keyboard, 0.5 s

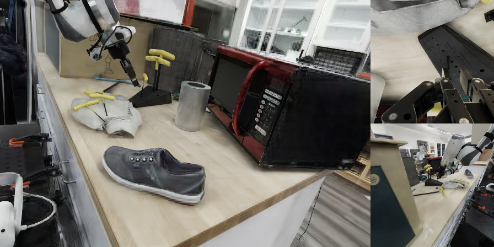R -166 218 879, 48 86 19, -39 1 92, 22. Camera 307, 7 38 92, 98 -18 0

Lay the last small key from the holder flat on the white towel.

> d1 f2
